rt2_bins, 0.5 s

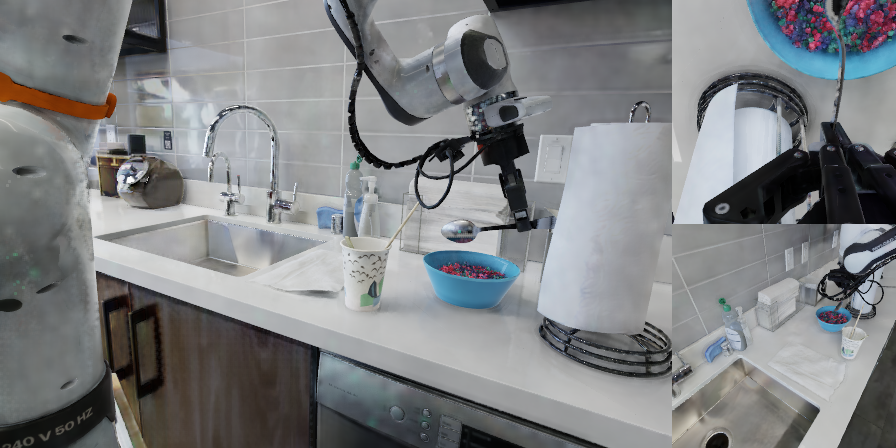R 670 -124 157, 16 -30 -94, 88 48 0, 3. Camera 6 -419 294, 62 75 -22, 77 -63 3

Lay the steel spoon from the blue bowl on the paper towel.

0 127 128 129 128 128 128 254
